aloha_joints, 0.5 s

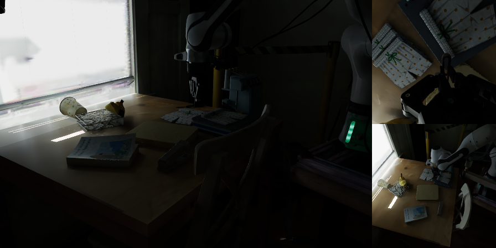R joints 71 32 -42 -115 30 136 -54, 520 302 107, 0 0 -100, -91 42 0, 17. Camera -438 1104 449, 75 -58 -33, -62 -79 0
[1.233, 0.565, -0.739, -2.006, 0.523, 2.377, -0.946, 0.20]

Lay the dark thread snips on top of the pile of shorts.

[1.105, 0.712, -0.746, -1.800, 0.592, 2.270, -0.739, 0.00]
